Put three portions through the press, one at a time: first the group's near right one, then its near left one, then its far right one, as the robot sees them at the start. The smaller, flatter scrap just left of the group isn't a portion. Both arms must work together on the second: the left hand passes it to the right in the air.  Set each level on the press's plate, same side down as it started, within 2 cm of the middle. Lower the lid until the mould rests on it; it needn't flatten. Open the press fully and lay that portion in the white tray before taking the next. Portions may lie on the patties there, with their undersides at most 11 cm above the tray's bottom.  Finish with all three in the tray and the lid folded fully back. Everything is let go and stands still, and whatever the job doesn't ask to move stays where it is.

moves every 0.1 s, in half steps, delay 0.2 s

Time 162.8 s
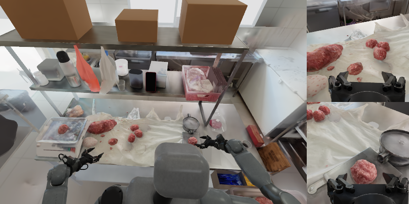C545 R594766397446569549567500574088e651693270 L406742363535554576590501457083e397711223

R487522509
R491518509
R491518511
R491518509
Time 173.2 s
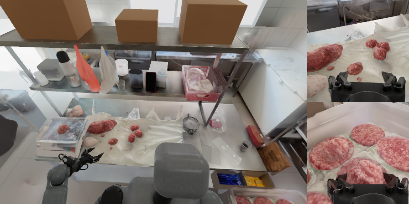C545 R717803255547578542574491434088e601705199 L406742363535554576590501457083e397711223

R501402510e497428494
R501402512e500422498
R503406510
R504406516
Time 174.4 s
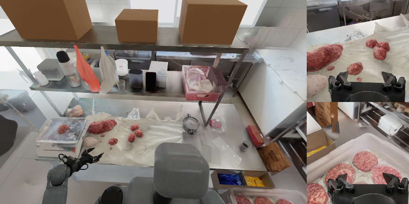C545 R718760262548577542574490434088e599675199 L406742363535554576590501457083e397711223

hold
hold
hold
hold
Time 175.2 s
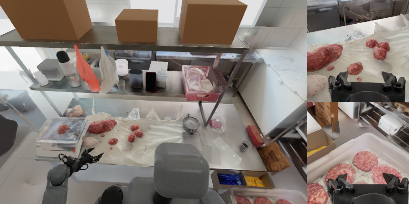C545 R718760262547578542574490434088e599675199 L406742363535554576590501457083e397711223

hold
hold
hold
hold
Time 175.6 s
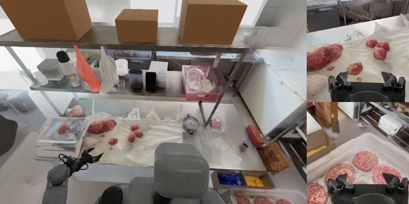C545 R718760262547578542574490434088e599675199 L406742363535554576590501457083e397711223

done
